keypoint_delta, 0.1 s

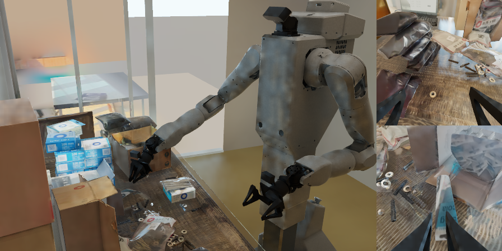R -260 789 1418, -41 51 -76, -88 0 48, 19. L 229 682 1014, -79 36 -50, -54 -3 84, 89. Base. Head -24 52. Camera 867, 0 34 94, 100 0 0

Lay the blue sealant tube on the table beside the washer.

R500500500496500502504500498 L500500500
